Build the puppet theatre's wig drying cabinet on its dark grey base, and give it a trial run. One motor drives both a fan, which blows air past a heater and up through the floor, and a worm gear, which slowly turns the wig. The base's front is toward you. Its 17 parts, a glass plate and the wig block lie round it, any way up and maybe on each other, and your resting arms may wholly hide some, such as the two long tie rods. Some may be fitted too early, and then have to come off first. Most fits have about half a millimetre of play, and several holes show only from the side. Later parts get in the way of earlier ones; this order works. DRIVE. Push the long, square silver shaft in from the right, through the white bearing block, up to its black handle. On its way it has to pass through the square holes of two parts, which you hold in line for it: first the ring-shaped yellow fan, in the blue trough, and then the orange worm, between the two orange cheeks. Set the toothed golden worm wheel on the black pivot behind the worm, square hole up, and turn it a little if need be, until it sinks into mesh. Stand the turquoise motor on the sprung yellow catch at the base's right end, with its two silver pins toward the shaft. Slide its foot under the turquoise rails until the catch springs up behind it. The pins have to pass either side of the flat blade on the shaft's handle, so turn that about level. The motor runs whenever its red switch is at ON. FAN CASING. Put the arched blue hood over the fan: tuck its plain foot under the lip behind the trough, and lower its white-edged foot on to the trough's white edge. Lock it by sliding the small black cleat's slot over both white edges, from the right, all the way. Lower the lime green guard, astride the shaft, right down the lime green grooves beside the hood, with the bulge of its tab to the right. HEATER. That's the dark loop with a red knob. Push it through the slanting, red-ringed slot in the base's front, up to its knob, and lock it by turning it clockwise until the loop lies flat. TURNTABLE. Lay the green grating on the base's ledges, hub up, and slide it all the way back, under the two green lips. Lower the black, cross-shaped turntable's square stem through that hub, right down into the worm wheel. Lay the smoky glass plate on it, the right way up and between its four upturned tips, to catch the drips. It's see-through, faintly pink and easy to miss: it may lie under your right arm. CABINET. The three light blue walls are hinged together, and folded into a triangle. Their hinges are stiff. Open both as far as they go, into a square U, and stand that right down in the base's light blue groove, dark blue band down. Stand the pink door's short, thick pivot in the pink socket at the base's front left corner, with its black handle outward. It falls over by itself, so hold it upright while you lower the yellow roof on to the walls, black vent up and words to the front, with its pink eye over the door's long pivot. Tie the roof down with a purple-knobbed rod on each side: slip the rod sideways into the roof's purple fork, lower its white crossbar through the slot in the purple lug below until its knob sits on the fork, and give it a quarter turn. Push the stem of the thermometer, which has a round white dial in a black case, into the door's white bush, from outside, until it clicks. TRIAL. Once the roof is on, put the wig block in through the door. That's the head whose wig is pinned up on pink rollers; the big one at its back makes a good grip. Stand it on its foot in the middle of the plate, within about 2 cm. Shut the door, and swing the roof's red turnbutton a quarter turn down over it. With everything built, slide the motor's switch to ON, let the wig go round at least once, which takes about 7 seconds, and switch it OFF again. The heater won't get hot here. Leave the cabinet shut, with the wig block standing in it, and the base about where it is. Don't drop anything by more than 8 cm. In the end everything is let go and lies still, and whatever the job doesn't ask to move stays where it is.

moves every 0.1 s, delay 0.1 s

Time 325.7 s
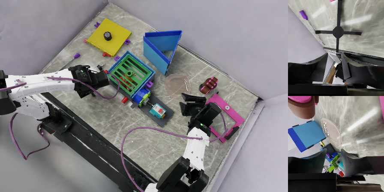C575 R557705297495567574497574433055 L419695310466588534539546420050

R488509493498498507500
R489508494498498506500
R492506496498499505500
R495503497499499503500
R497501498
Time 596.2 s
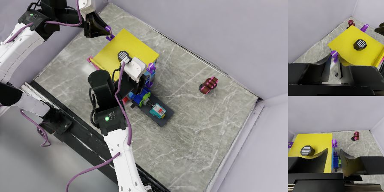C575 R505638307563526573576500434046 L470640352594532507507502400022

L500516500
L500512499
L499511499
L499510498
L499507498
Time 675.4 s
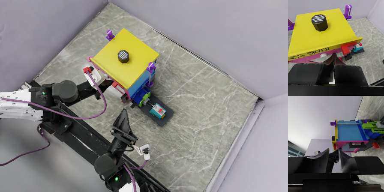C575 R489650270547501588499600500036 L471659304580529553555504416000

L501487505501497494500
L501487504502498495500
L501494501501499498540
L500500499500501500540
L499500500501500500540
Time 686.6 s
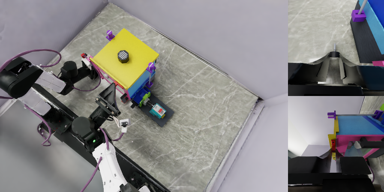C575 R477651296564501577500600499013 L440717348567537564569501428033

R501505499482500478490 L496483495
R501505499480500476490 L494477491
R501505499478500474490 L492475487499500500490
R501507499476500472490 L489477480495500499490
R502509498473500469490 L487478476492500497490
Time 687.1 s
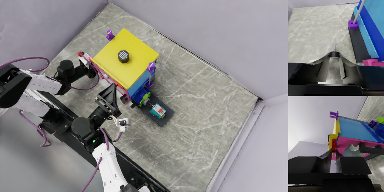C575 R477651296564500576514598487013 L439710347567534566569502428033

R502510497472500467490 L485480471490500495490
R503512497470500466490 L484484469488500494490
R504513496469501465490 L484486467486500494490
R506514496469501464490 L485487467485500494490
R506515495468501463490 L485488466485501494490
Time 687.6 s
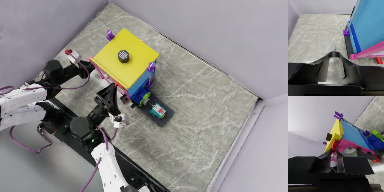C575 R477651296564500577538587469017 L435694340569529566570493429033

R507517494467502463490 L486488467484501494490
R508518493468502464490 L487488469485501494490
R509518493469503466490 L490487472486501494490
R510519492471504468490 L493486477489501494490
R511520492473504470490 L495488481490502495490
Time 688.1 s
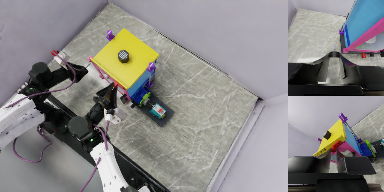C575 R476650297562499578558567455019 L429686331571530564570479432033

R511520491475505472490 L496490484491502496490
R512521491476506474490 L497490487493502497490
R512521491477506476490 L498489488495502497490
R513522491478507478490 L499488489497502497490
R513522490479508479490 L499488491498501497490
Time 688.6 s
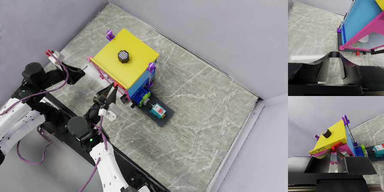C575 R476650297560498580568553450020 L427683327572532562569471434033

R514523489476508475490 L500490494499501497490
R515523488472508470490 L500492496
R517523488470508466490 L501493498
R518524487468509465490 L501494498
R518524486470510467490 L501493499
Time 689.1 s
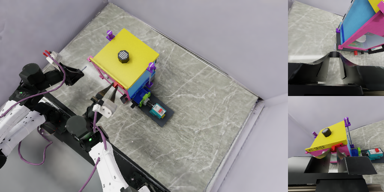C575 R476649297559498581576537446020 L427681325572532561569469435033

R519525486472511469490 L501493499
R519525485475511474490 L501493499
R519526485479512478490 L501494499
R519526485481512482490 L501496499
R519526485482512484490
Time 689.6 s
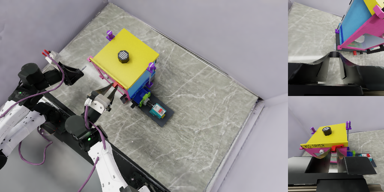C575 R475649297557497582581518445019 L427680325573530561568469434033

R519526485483513485490
R519526485483513485490
R519526485484513486490
R519526485484513486490
R514520489488510490517
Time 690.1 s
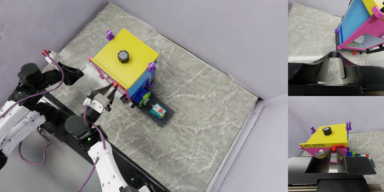C575 R475649297556497583582516445019 L427680325573530561568469434033

R509513492492506493517
R505507496496503496516
R496498503502497501500
R496498503503497502500
R496498503502498502500
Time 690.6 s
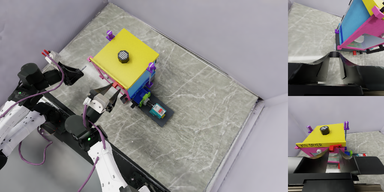C575 R477650296559497581581513442035 L427680325573530561568469434033

R495499499499501499500
R493501497497503497500
R494501497496504497500
R492503496494505495500
R490507494491506493500
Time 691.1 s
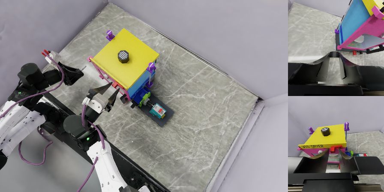C575 R476648296560497580580515441035 L427680325573530561568469434033

R492509494491506493500
R492510494490506492500
R493510493490506492500
R494509495491505493500
R495508496493503494500
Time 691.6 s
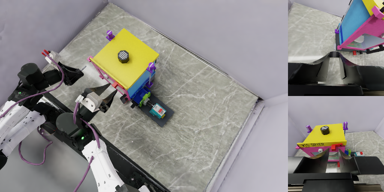C575 R474648295564499577577508436035 L427680325573530561568469434033

R497508497495502495500
R497508497496502496500
R497508498496501497500
R496507498497501497500
R496506499497501498500
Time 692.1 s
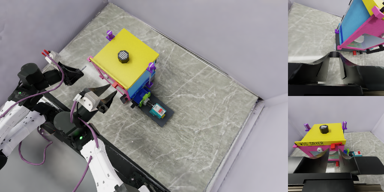C575 R474649294565500576576503435035 L427680325573530561568469434033

R497504499
hold
hold
hold
hold
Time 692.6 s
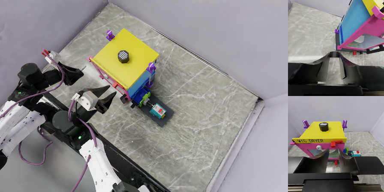C575 R473651294566501575575499434035 L427680325573530561568469434034

hold
hold
hold
hold
hold
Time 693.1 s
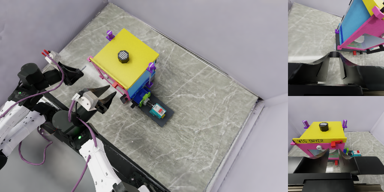C575 R473651294566501575575500434035 L427680325573530561568469434034

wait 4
R500499497505499506500
R499499494509499512500
R498499490514498517500
R498499487515498520500
R500502486516498521500
R500503489517498522500
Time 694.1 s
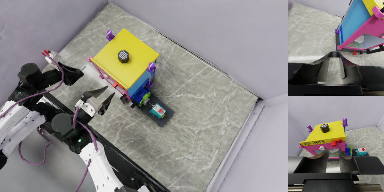C575 R471649292565502576574520436035 L427680325573530561568469434034

R502507492516499522500 L505495494494500494490
R502508495516498522500 L510490487489500489490
R501507497516498522500 L515485480484500483490
R502507498516498522500 L518482475481501480490
R502507499516497522500 L519482473479501478490
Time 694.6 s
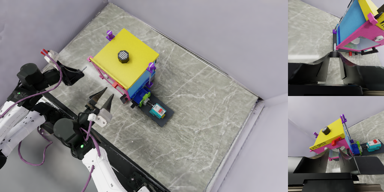C575 R471649290564502577565552445035 L429677322575529559565457438034

R502507500516497522500 L519482473478501478490
R503508500516497521500 L519482473477501478490
R504506500517497522500 L519483474477500478490
R504505500518498523500 L517483476477499478490
R504502500518498524500 L517483477477498478490
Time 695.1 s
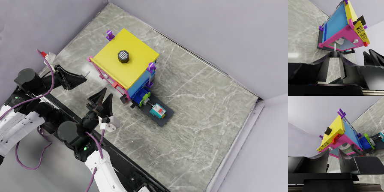C575 R471651290561503579551576459035 L437669312583521551549429450034

R504500501519498524500 L516484480476498478490
R505500501519498524500 L516485481477497478490
R506502501518498523500 L515486484478496478490
R506502501517498522500 L515488485478496479490
R506502500515498519500 L514491490481495481490
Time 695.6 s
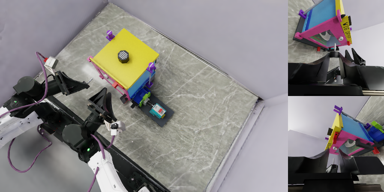C575 R470651290559502581529593477035 L444661301589512544527408470034

R506502500513498516500 L514492495483494484490
R506502500509498511500 L514496500488494488490
R505502500505499507500 L514498505492494491490
R505503500502499503500 L514503508495494495490
R505504500 L510505507497495497490
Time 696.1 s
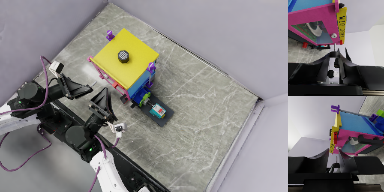C575 R471650290558501582513599489035 L449657297590506544513402487034

R505505500 L508504505499497497490
R506505500 L507503504500498497490
R505505499 L508504504
R504503499 L510507502
L509507501
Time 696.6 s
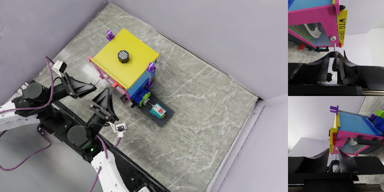C575 R472651290558501582513599489035 L453656298588505547511401490034

L506506501
L503504501
L501504501
L500505500
L500506500
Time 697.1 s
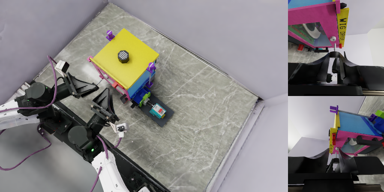C575 R472651290557501582513599489035 L455656298588504547510401490034

L500507500
L500507500
L500506499
L500503499
L500500499
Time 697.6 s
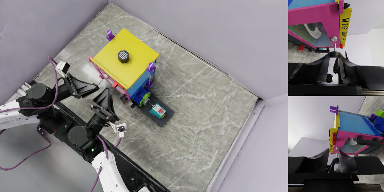C575 R472651290557501582513599490035 L455658298588504547510401490034

L500500500
hold
L501501502
L503502503
L504503504500499501490
L506504505
L506502506
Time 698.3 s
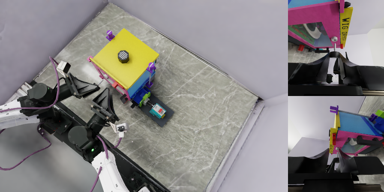C575 R472651290557501582513599490035 L456658299588504547510401490034

L505500508
L505498508
L505496509
L506494509
L507493507
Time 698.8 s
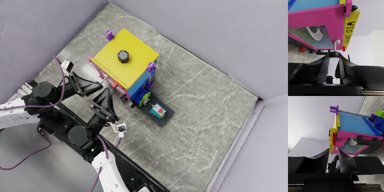C575 R472651290557501582513599490035 L458660301587506548512401491034

L505493506
L503492506
L501492507
L501492508
L500492508
